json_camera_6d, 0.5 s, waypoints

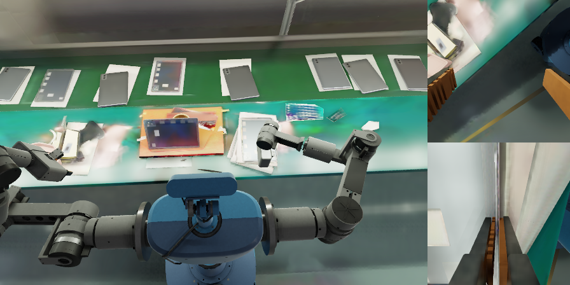R 223 85 1244, 1 50 87, -1 87 -50, 3. L -520 82 887, 4 21 98, 79 60 -16, 68. Camera 1159, -1 -50 -87
{"right": {"position": [0.223, 0.085, 1.244], "rotation": [1.000, 0.002, -0.014, -0.009, 0.865, -0.501], "gripper": 0.003}, "left": {"position": [-0.520, 0.082, 0.887], "rotation": [0.616, -0.776, 0.135, 0.786, 0.596, -0.161], "gripper": 0.068}}

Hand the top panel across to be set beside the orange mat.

{"right": {"position": [0.224, 0.069, 1.200], "rotation": [0.999, -0.048, 0.017, 0.050, 0.863, -0.503], "gripper": 0.000}, "left": {"position": [-0.490, 0.076, 0.899], "rotation": [0.547, -0.816, 0.186, 0.837, 0.526, -0.152], "gripper": 0.046}}
